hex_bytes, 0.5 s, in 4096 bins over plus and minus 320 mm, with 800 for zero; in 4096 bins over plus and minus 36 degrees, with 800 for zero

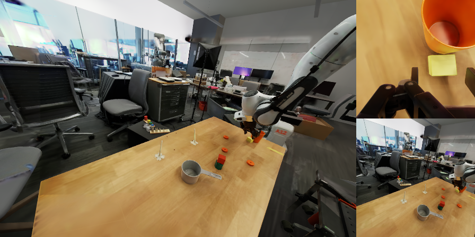R 565 400 665, 45 88 16, 35 0 -94, 62. Camera 452, 5 44 90, 99 -12 0

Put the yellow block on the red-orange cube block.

7FF81986682C7FA7C04C2
